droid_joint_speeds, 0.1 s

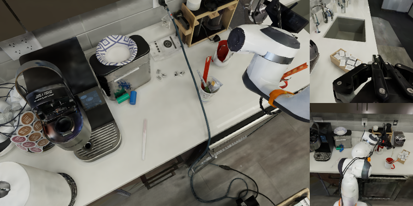R joints 1 16 -17 -100 -69 115 -79, 616 -364 292, -1 -92 -40, -99 -5 12, 5. Camera 334 342 902, 39 -19 -90, -43 -90 0

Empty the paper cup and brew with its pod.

[0.00, 0.01, 0.00, 0.01, 0.01, 0.00, 0.00, 1.00]
